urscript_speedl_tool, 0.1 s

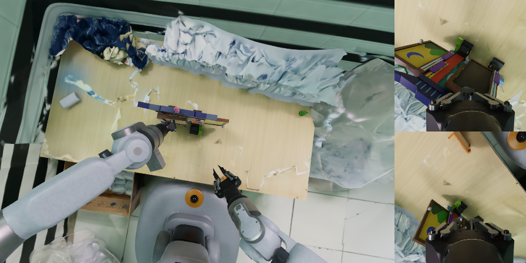R 65 746 -90, -27 84 48, -81 7 -59, 19. L -97 764 87, 23 91 35, -91 33 -26, 0. Camera 987, -1 100 6, 100 1 0

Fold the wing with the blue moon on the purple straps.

speedl(in_tool([-0.002, -0.034, 0.014, 0.00, 0.06, 0.28]), a=5) # right
rq_move(205) # right
speedl(in_tool([0.000, 0.000, 0.000, 0.00, 0.00, 0.00]), a=5) # left
rq_move(255) # left
